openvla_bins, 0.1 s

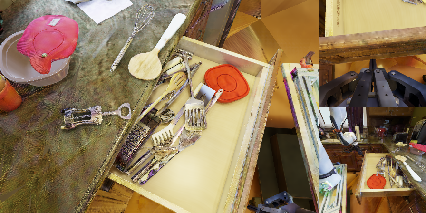R 244 269 534, -47 13 87, 51 -77 39, 0. Camera 514, 0 -45 -89

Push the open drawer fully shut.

128 128 128 128 128 128 0
